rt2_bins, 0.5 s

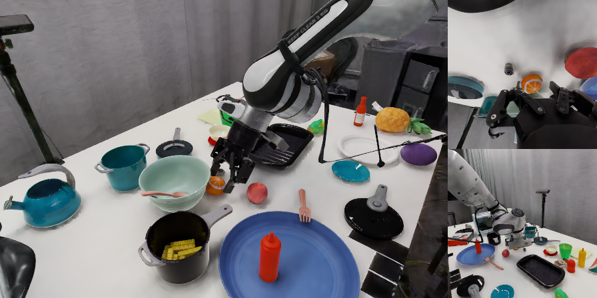R 694 180 29, 16 50 -85, -94 35 3, 79. Camera 311 588 487, 56 -63 -53, -76 -65 -3

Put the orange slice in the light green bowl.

0 128 128 128 128 129 128 141
